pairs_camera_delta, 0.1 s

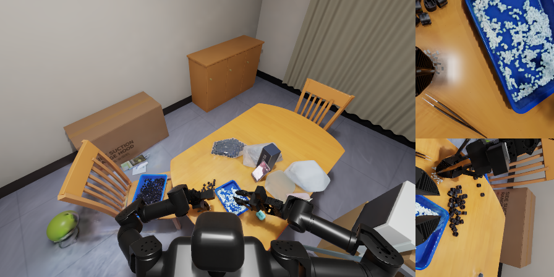R 161 322 965, -75 -2 66, 52 -64 57, 26. L -5 435 1075, 43 59 69, 5 74 -67, 3. Camera 1109, -1 -67 -75

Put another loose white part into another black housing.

R: position x=+0 y=+0 z=+0 grip=+1 | L: position x=-11 y=-23 z=-9 rotation rx=+2.1 ry=-3.0 rz=-7.7 grip=-3
